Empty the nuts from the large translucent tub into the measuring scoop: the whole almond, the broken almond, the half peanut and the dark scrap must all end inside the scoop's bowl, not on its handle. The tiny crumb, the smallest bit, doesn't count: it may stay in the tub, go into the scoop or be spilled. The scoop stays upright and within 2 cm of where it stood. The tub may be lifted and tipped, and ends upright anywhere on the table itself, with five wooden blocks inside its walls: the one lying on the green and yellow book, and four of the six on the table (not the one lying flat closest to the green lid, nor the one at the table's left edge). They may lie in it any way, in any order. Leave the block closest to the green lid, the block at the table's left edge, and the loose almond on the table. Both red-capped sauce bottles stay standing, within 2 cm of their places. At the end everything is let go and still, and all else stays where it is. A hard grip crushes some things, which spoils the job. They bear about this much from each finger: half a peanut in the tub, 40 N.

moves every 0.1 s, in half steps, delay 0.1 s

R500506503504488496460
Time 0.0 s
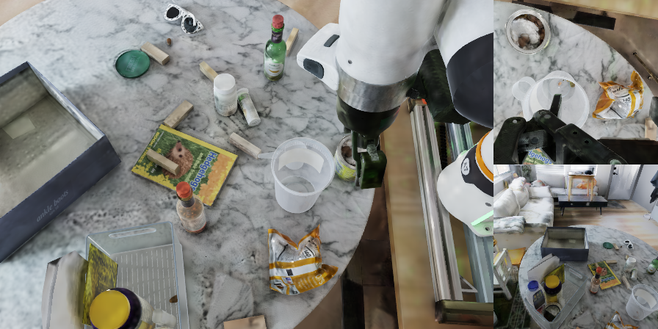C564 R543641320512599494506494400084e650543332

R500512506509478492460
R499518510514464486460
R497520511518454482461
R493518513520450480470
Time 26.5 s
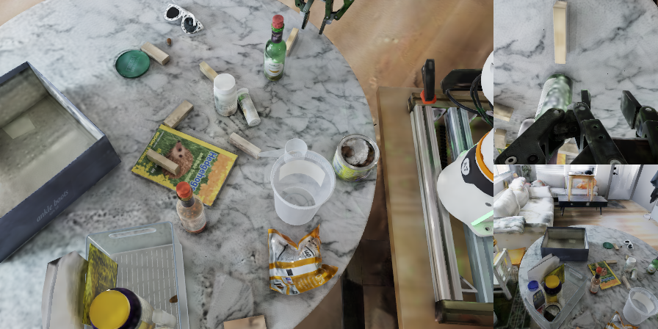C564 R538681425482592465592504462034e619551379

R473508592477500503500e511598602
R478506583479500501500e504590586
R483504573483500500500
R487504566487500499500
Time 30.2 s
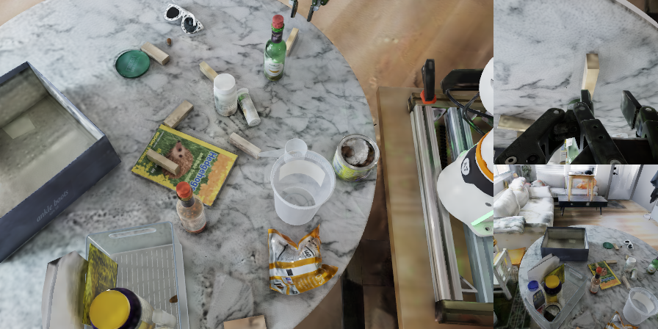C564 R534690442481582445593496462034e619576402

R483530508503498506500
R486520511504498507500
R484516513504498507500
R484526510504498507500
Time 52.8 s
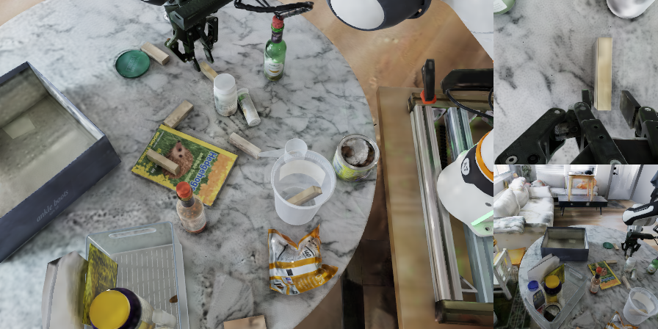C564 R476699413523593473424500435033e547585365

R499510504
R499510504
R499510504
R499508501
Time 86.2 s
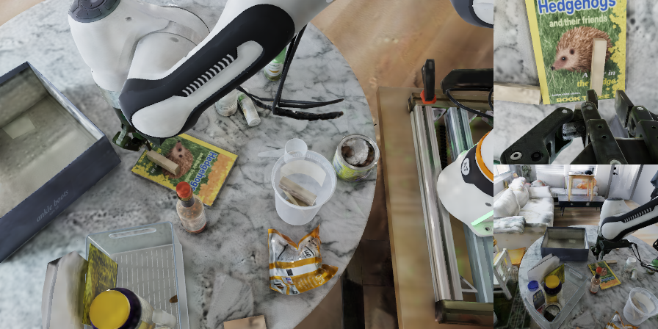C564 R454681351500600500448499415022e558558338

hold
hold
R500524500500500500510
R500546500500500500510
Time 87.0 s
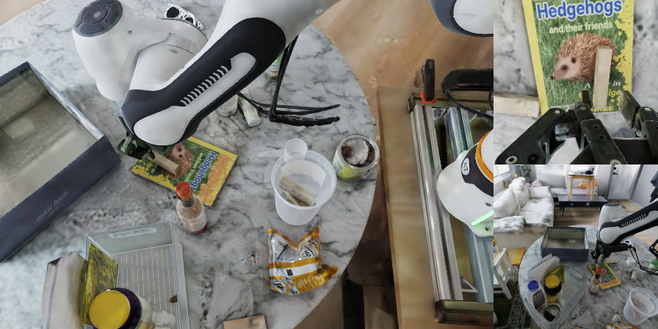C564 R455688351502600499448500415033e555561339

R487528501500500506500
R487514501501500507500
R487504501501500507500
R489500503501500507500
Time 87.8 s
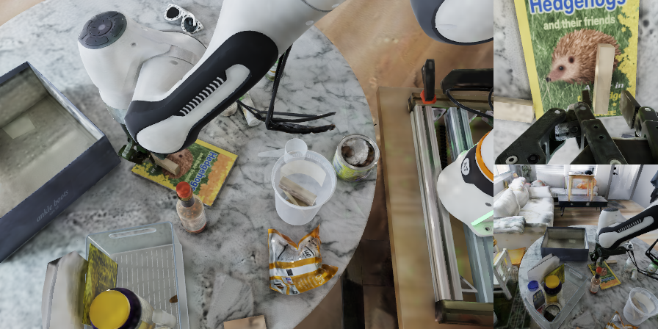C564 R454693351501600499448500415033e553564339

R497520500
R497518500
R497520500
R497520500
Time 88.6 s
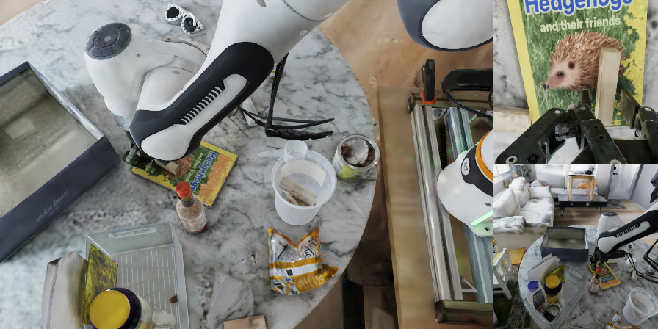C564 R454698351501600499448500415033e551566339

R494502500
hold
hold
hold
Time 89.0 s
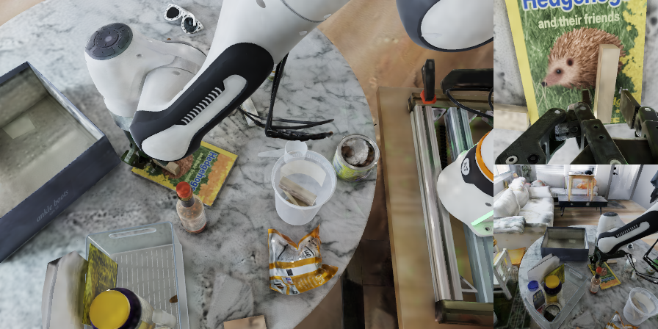C564 R453698351500600499448499415033e551567339

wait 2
R504498501
R504498501
R504498501
R504498501500500500467
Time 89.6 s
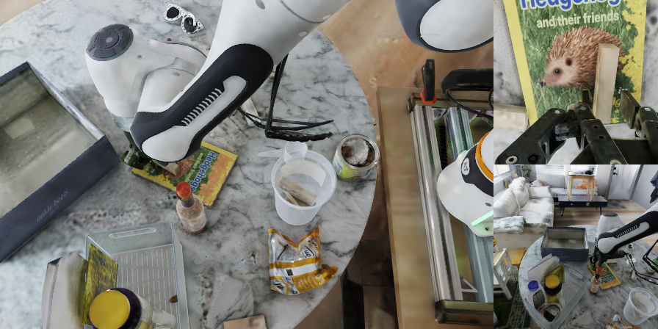C564 R453699351499600499448499415033e550567339

R504498501500500500467
R504498501500500500470
R504498501500500500479
R504498501500500500484
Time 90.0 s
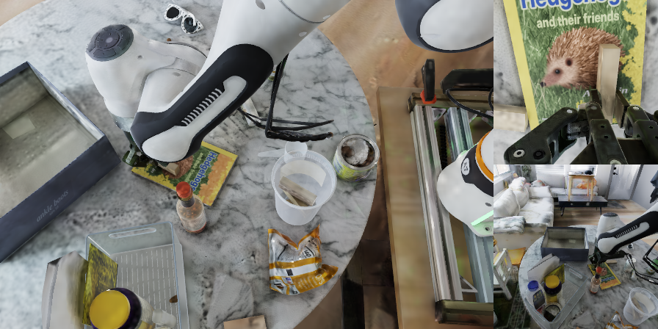C564 R453699351499600499448499415016e550567339

R504498501500500500484
R504498501500500500484
R504498501
hold
hold
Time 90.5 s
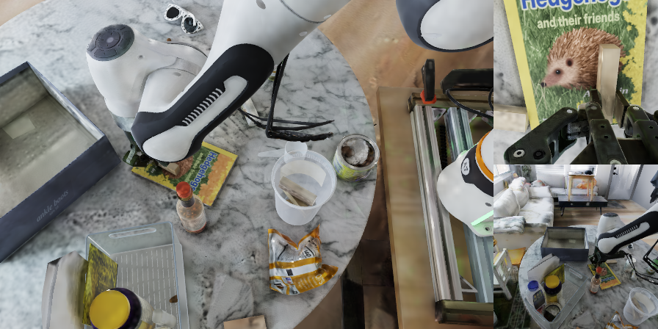C564 R454699351499600499448499415016e551567339

hold
R500468500
R499440499
R518414490500494500490
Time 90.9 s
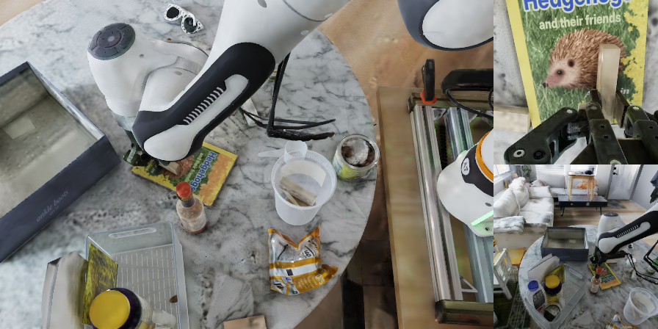C564 R454698351499600499448499415016e552565339

R542398483501488501490
R582396469501476504490
R615400459503468506490
R636404452503462508490
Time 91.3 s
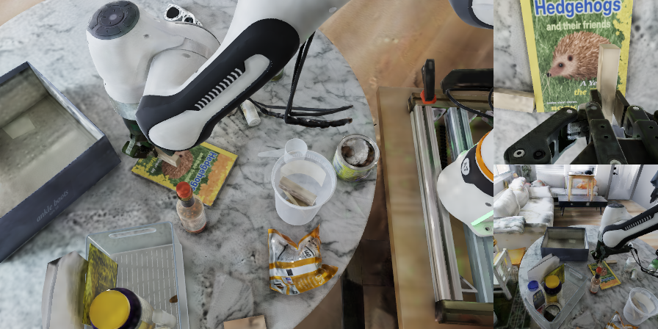C564 R457685349496600500454498411016e560557338

R643406451503460511490
R632416457503464511490
R618426465503468511490
R603434471501472513490
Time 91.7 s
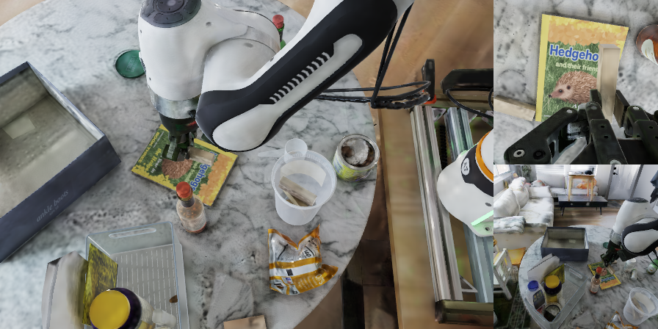C564 R475673341492600500471498404016e578544335

R574452480501480510490
R568458478499482510490
R569460473499480510490
R575458468497476511490
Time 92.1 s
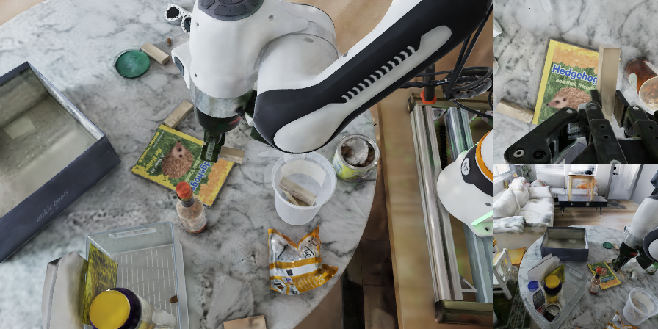C564 R488666338488599501483499401016e594538332

R558462473499482510490
R562462469499482510490
R565464463497480511490
R567466459497478511490
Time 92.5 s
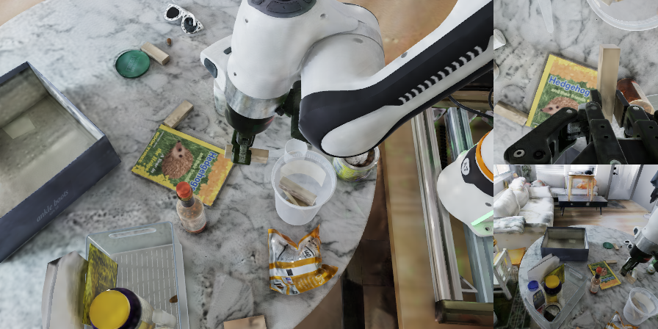C564 R499663335485599500493499400016e607536330

R560468463497480511490
R550472468497484511490
R540474472496486510490
R531478475494488508490
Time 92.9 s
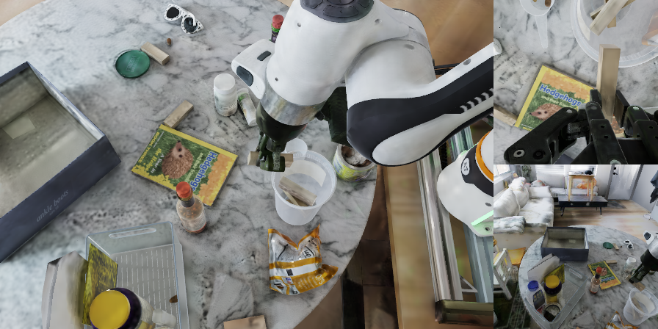C564 R509661331481598500503500400015e620535329

R523480477494490508490
R516480479496492507490
R510482482494494506490
R507482482494494506490
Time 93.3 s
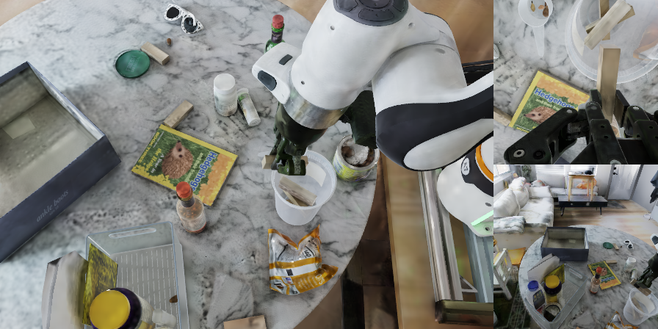C564 R514660329480598499508501400015e627536329

R504482482494494506490
R504482482494494506490
R500482483494494506490
R494482483493496504490
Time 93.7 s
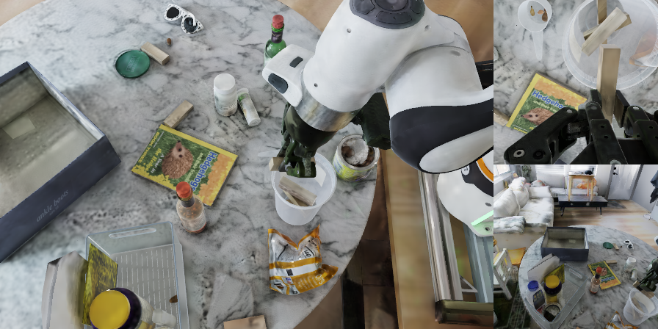C564 R517660328479598499511502401015e631537329

R490484484493498504490
R486484486493498504490
R484484487493500504490
R484484487492500503490
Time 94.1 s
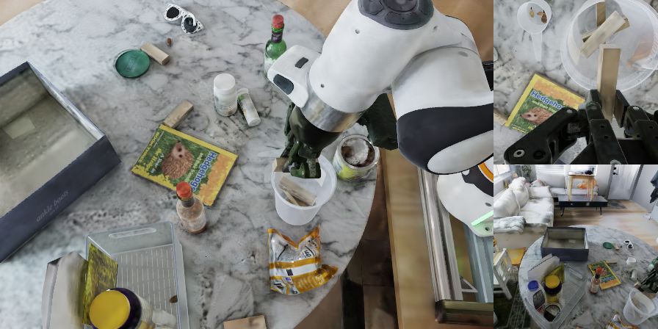C564 R518660328478598499511502401015e633537329

R484486487492500503490
R484486490494498503490
R487488493
R490492496
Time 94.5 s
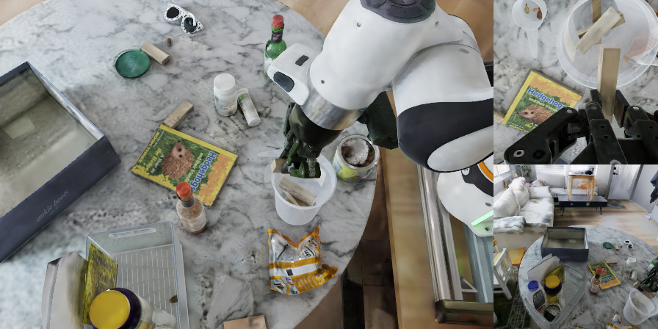C564 R518658327477597497512499401015e634537330

R492496497
R496500499
hold
hold
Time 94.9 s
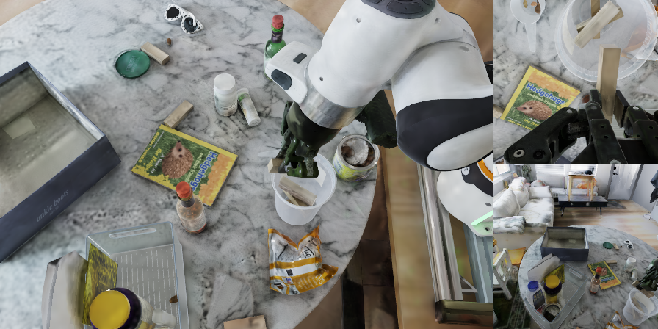C564 R516657326476597496512499401015e634537330

R500504500
R500504500
hold
hold
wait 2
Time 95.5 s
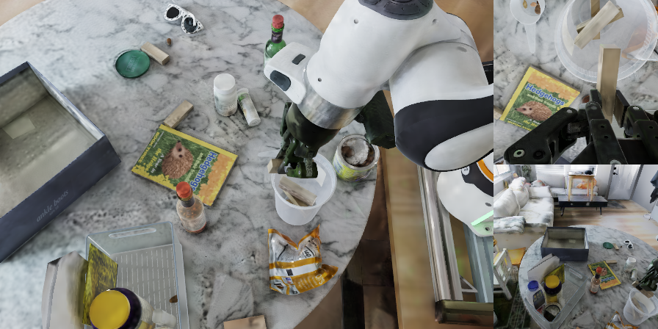C564 R516658326476597496512499401015e633537330

hold
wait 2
R518504501503496489490
R535510502504490476490
R538534502506488475490
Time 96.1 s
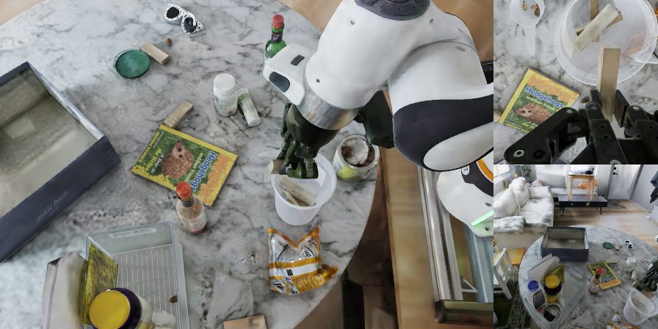C564 R518658326479598496513498401015e632537330

R533556504507488476490
R520574506507492484490
R511578506504496490490
R501570504504498496490
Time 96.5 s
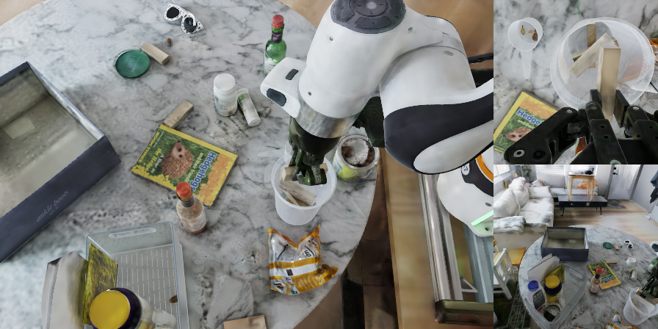C564 R523665326491599496517498402015e628536330

R496552504
R496544504
R494536503
R496530501503498506490
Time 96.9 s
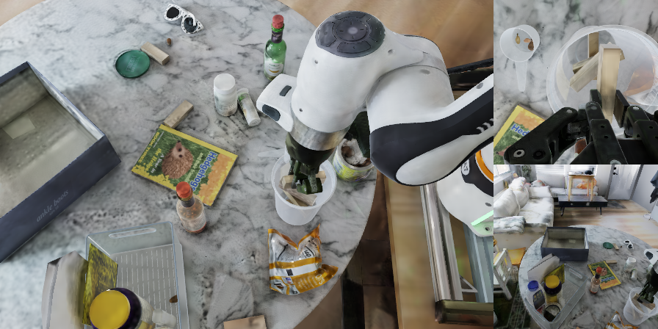C564 R523673326494600496517497402015e619535330

R497528503503498506490
R499526501503498506490
R501526501
R501526501
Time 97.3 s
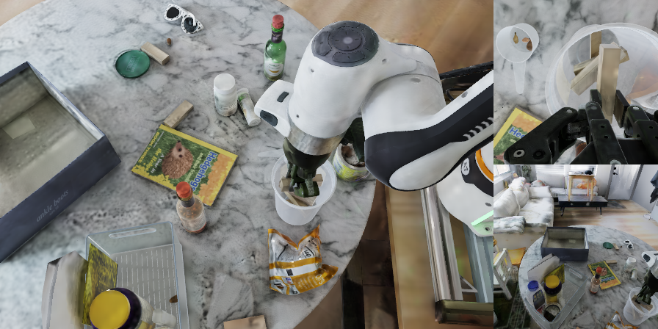C564 R522676326493600496518498402015e614535330

R503524500
R503518500
R504512501
R504506501
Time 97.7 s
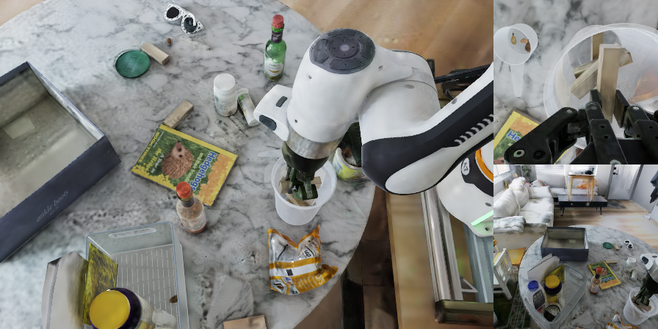C564 R522679326494600497518498402015e611535330

R503504500
R503502500
R503502500
R506504500
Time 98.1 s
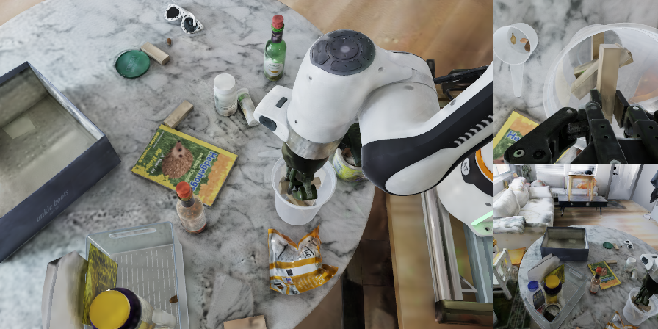C564 R522679326493600497518498402015e611535330

R506502500
hold
hold
R500496500
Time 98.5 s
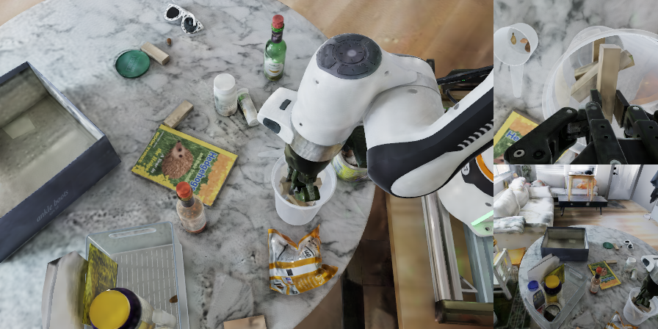C564 R523680326492600497519499402015e611535330

R500496500
R500496500
R500496500500502500514
R500496500500502500507
R503498500501502499507
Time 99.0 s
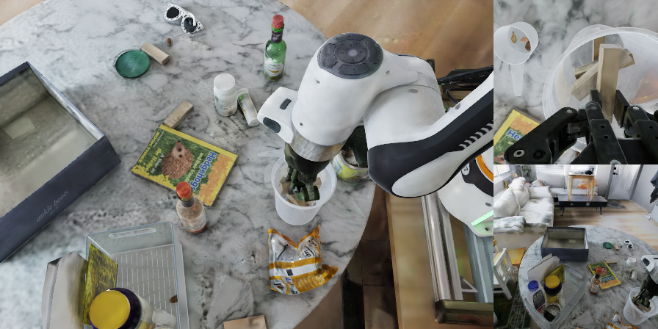C564 R522680326491600497519499402019e611535330

R503498500
R503468500
R503436503
R500402506
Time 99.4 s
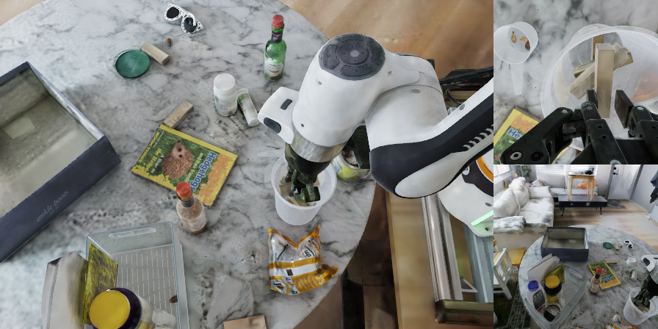C564 R523678326491600498518500402022e614535330

R494378508499498499500
R473406530500490500500
R453442552500482497500
R446478562500478494500
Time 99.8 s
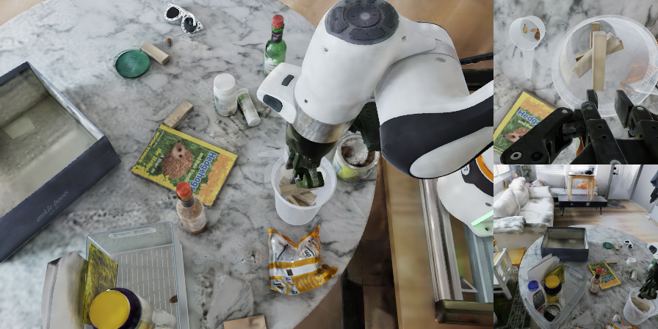C564 R521664327490599498520500402022e625536330

R435510570500476492500
R426528573501472490500
R421540576501470490500
R413544577501470490500
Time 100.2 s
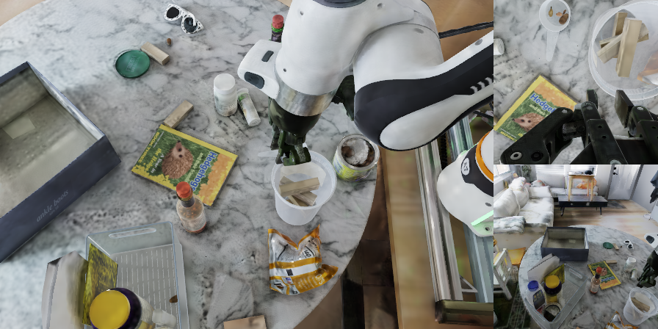C564 R514662335490600498529501404022e621536332

R409546579503470492500
R408548580501470493500
R406548582503470494500
R406548582501470496500
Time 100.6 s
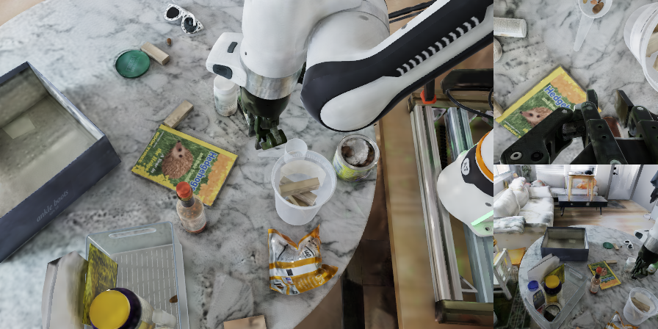C564 R505666345494600498541501409022e606536334

R405548580501472496500
R405550577500472494500
R405550577499472496500
R408550577499470496500
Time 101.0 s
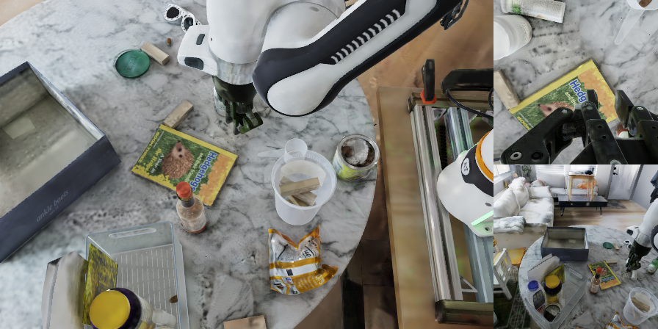C564 R495671355495600499553502415022e592538336

R411550577497470494500
R411550577499470493500
R412550576499472493500
R413552575497472492500
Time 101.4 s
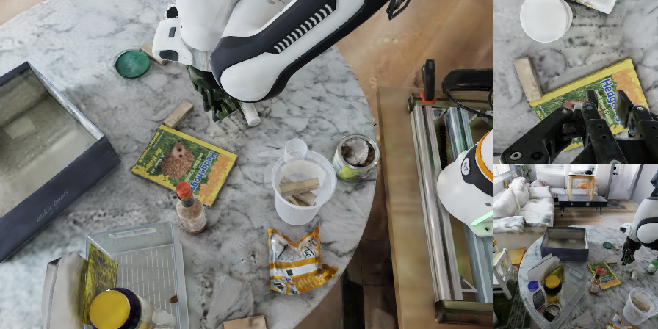C564 R484675365496600500563503423022e580543338

R418550570496472493500
R425548563496474493500
R435544553496478493500
R443540542494482494500
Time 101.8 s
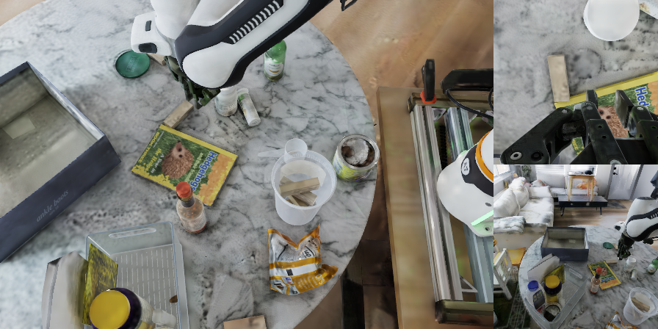C564 R474679375498600502571503430022e570549341

R450536532494484494500
R459532527494486497500
R465530521494486497500
R470528518494488497500
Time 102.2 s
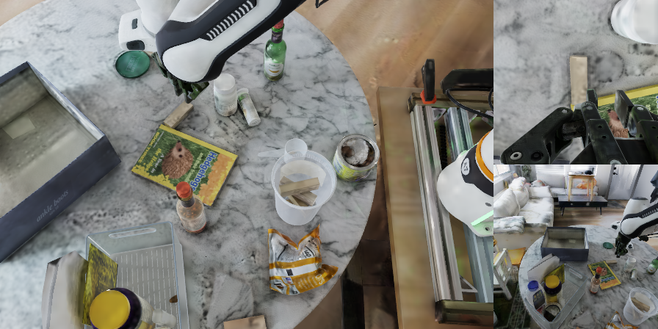C564 R469682380499600502575502434022e564554343

R473526518493488496500
R474526517493490496500
R474526517493490496500
R477526514494490497500
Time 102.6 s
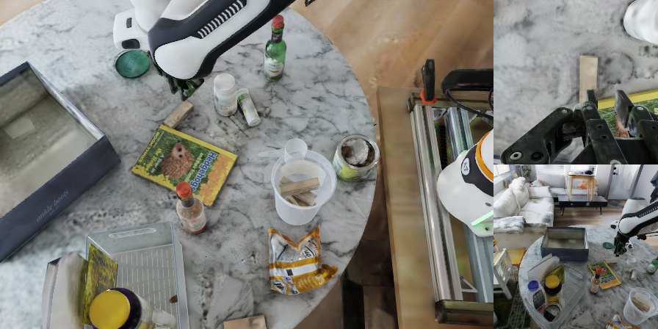C564 R466683382499600502577502437022e562556344

R482524510494492497500
R487522507494494497500
R490520504494494497500
R492520503493494496500
